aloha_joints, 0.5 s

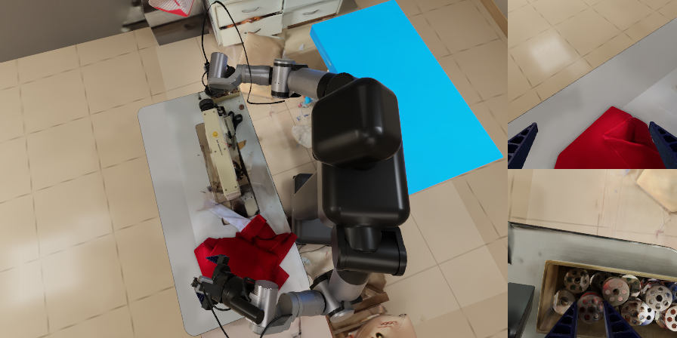R joints -48 -42 12 -48 150 -76 147, 475 -489 41, 19 -31 -93, -86 -51 0, 25. L joints -2 30 24 -125 47 74 102, 437 330 202, 78 -20 -59, -26 -97 -2, 103. Camera 260 203 1123, 2 -27 -96, -100 -5 0
[-0.043, 0.523, 0.418, -2.190, 0.825, 1.288, 1.786, 1.00, -0.837, -0.740, 0.203, -0.835, 2.622, -1.323, 2.559, 0.25]

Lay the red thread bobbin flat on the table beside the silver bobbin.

[-0.043, 0.523, 0.418, -2.190, 0.825, 1.288, 1.786, 1.00, -0.815, -0.767, 0.190, -0.935, 2.611, -1.395, 2.581, 0.00]
